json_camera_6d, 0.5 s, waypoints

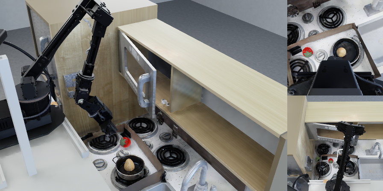R -100 109 993, 48 64 60, 17 60 -78, 0. Camera 810, 0 -84 -54
{"arm": {"position": [-0.100, 0.109, 0.993], "rotation": [0.857, -0.484, -0.176, 0.175, 0.596, -0.784], "gripper": 0.000}}

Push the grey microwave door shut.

{"arm": {"position": [-0.066, 0.005, 1.015], "rotation": [0.831, -0.541, -0.126, 0.291, 0.617, -0.731], "gripper": 0.000}}
